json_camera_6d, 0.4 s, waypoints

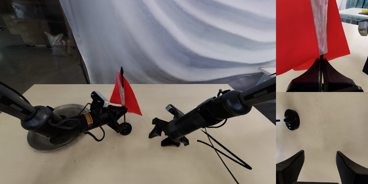R 78 184 479, -59 57 57, 78 57 24, 58. L -58 73 492, 74 -16 66, 64 47 -60, 4. Camera 484, 2 -80 -60
{"right": {"position": [0.078, 0.184, 0.479], "rotation": [0.185, -0.587, 0.788, 0.783, 0.573, 0.243], "gripper": 0.058}, "left": {"position": [-0.058, 0.073, 0.492], "rotation": [0.217, -0.867, -0.449, 0.640, 0.474, -0.604], "gripper": 0.004}}

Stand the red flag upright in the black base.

{"right": {"position": [0.078, 0.184, 0.479], "rotation": [0.185, -0.584, 0.791, 0.785, 0.572, 0.239], "gripper": 0.059}, "left": {"position": [-0.061, 0.077, 0.496], "rotation": [0.220, -0.871, -0.439, 0.651, 0.466, -0.599], "gripper": 0.000}}
